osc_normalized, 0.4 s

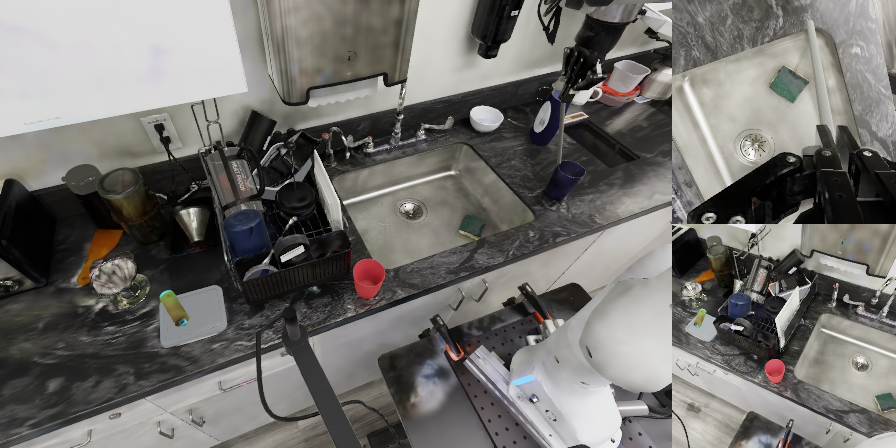R 452 -249 370, -1 -5 -100, -95 31 -1, 9. Camera -45 490 810, 59 -22 -78, -35 -94 0

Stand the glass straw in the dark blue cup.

[0.008, -0.266, -0.065, 0.000, 0.000, 0.000, 1.00]
